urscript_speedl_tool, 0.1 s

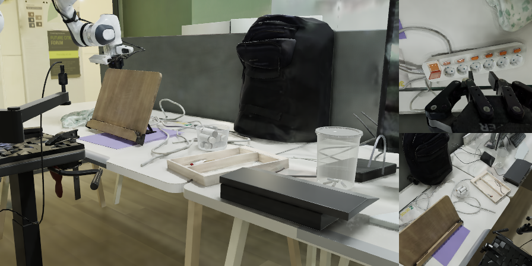R -378 196 1916, 7 99 13, -71 -4 70, 37. Camera 337, 0 21 98, 100 0 0

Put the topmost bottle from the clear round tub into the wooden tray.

speedl(in_tool([-0.010, -0.111, -0.031, 0.02, 0.00, 0.26]), a=5)
rq_move(146)
